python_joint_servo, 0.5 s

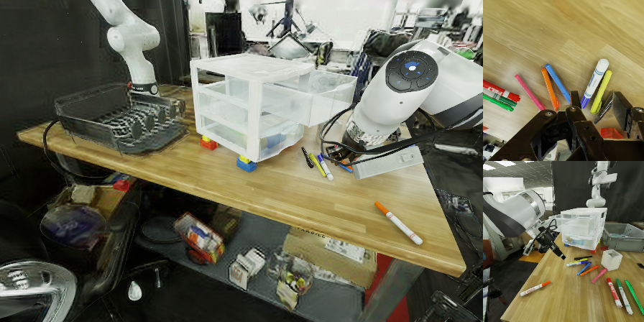R joints 13 23 -9 -134 -100 159 116, 542 8 95, 44 -35 -83, 34 92 -21, 33. Camera 180 530 445, 74 -39 -54, -46 -89 1
arm.servo_j([0.224, 0.405, -0.161, -2.334, -1.746, 2.777, 2.019])
arm.gripper.move(0.033)

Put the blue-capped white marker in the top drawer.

arm.servo_j([0.130, 0.509, -0.161, -2.233, -1.683, 2.968, 2.065])
arm.gripper.move(0.034)
